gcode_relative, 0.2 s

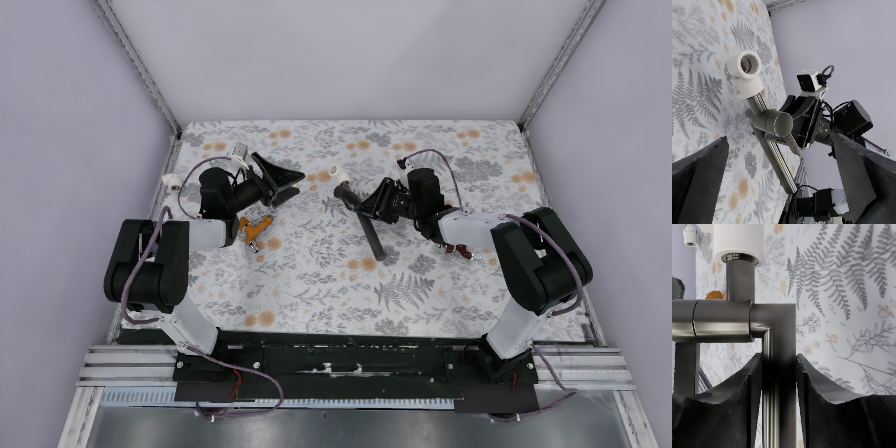R 371 -33 87, 54 71 -45, 14 -61 -78, 26. L 397 140 166, 63 -77 -7, -20 -25 95, 85. Camera -108 17 853, 49 2 -87, 1 -100 -2

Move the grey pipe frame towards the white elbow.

T1 G91 G1 X2.6 Y0.2 Z-3.8 A-7.4 B-3.2 C1.0 S0.0
T2 G91 G1 X-0.9 Y0.4 Z-1.3 A0.2 B-0.1 C0.0 S84.9
